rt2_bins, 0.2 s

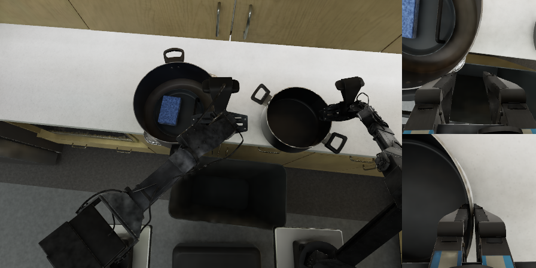R 496 -447 87, 36 8 -93, 17 -98 -2, 6. L 387 -11 280, 33 2 -94, 3 -100 -1, 36. Camera 181 12 970, 25 3 -97, 1 -100 -3

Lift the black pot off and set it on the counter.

0 125 95 128 129 128 121 255 147 154 119 123 142 116 135
